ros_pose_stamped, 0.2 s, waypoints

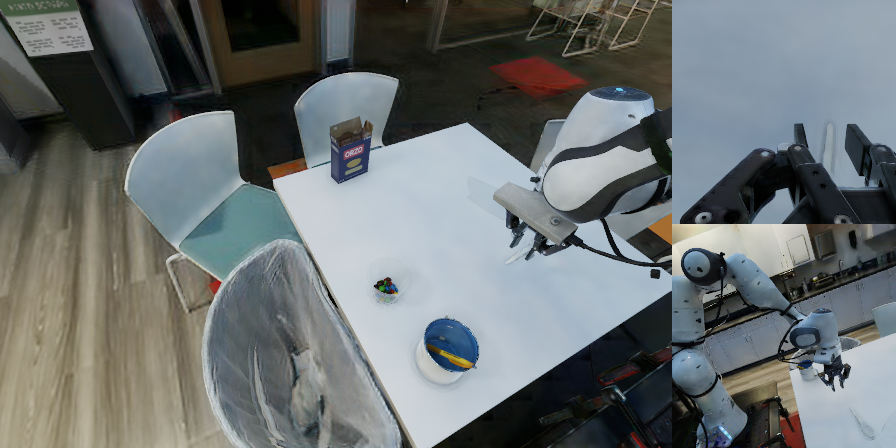R 487 11 104, -7 -1 -100, 99 8 -7, 35. Camera 294 569 662, 58 -30 -76, -44 -90 2
pose: {position: {x: 0.4874, y: 0.0110, z: 0.1035}, orientation: {x: -0.678, y: -0.734, z: 0.028, w: 0.019}}
gripper: {position: 0.0353}

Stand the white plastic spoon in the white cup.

pose: {position: {x: 0.4956, y: -0.0218, z: 0.0937}, orientation: {x: -0.678, y: -0.735, z: 0.008, w: 0.009}}
